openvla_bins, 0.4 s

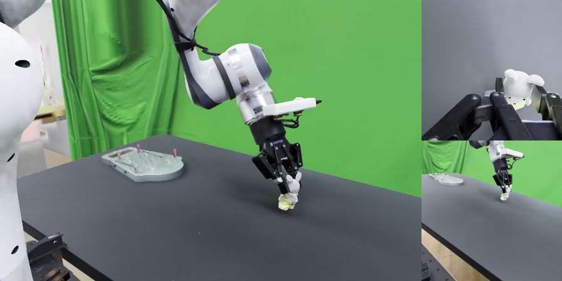R 180 103 806, 35 92 -18, -80 19 -57, 33. Camera 418, 0 -95 -30

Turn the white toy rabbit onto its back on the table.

101 127 144 167 91 156 0
